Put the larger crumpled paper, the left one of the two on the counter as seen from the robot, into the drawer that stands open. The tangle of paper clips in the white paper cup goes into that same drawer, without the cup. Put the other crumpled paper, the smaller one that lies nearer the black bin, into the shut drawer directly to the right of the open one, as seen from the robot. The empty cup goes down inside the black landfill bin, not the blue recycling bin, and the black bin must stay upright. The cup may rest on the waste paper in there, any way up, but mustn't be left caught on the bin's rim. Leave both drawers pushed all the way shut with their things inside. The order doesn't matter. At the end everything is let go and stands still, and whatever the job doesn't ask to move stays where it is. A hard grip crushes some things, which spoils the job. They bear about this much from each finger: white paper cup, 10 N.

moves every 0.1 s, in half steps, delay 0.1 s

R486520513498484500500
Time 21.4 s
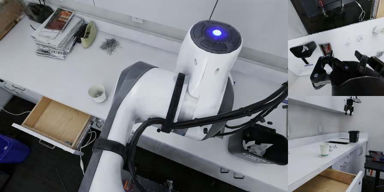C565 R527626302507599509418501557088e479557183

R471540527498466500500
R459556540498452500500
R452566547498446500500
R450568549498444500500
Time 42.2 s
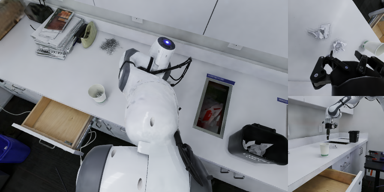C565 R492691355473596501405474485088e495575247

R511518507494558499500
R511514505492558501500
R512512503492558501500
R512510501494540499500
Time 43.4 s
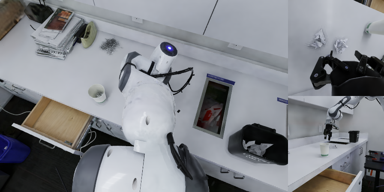C565 R494693357473596508408472527088e494575247

hold
hold
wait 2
R494526503
R485552504
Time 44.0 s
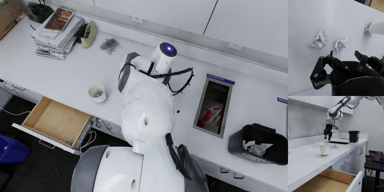C565 R494693357473596508408472527088e494575247

R485552504
R483562508
R484562512
R484560516
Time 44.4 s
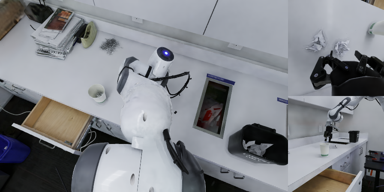C565 R493699356474596508408473528088e493576248

R486546515
R486540517
R488536517
R488532517
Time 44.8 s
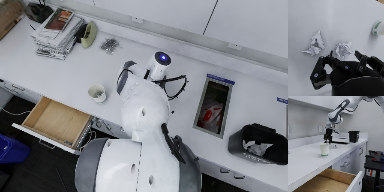C565 R491705356475596508408473528088e493579251

R488532517
R488530517
R488530517
R488530519
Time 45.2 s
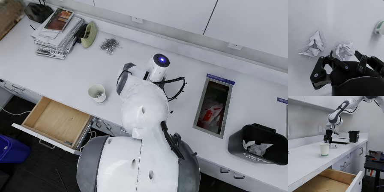C565 R491708356475596508408474529088e493580252

R488528519
R490522519
R492518519
R492514519502496502460
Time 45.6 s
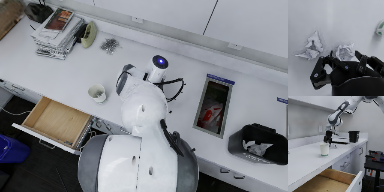C565 R490710356475596507408474529088e493581253

R494512519502496502460
R494510519502496502460
R494512517502496502460
R494512515500496502460
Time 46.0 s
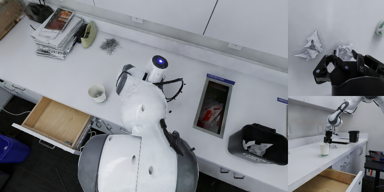C565 R489710357475596508408474528067e493581254

R497512512500496502460
R499512506500498502460
R500510500
R500510496
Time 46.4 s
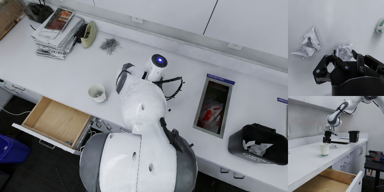C565 R489711359474596509408473527067e493582255

R501510494
R501510494
R501510494
R501510494
R501510494
R501510494
R501510494
R501510494
R501510494
R501510494
R500504496
R500498496
R500496498
R500492498
R500492498
R500492496
R500492496
R500492496
R501492494
R501492494
R501492494
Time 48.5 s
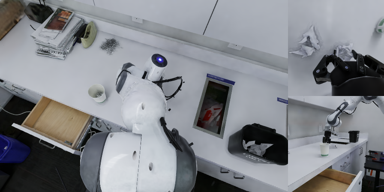C565 R489711360474596509408473527067e493583255

R501494494
R502494496
R502494496
R500494498
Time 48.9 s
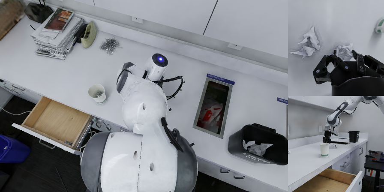C565 R489710359474596508408472528067e493583255

R500496498
R500496498
R500496498
R500496498
R500496498
R502498496
R502498496
